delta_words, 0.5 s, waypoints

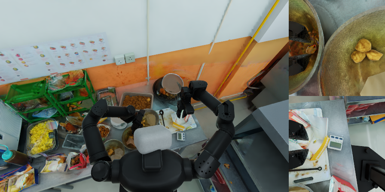R 277 1073 531, 2 97 -22, -99 0 -12, 19. L -72 1242 444, -5 99 -13, 95 1 -32, 26. Camera 1268, -1 83 56, 100 1 0

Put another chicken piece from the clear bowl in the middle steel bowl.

R right 0 tipaway 0 open 1 L left 15 up 57 away 18 cw 5 tipright 1 open 1
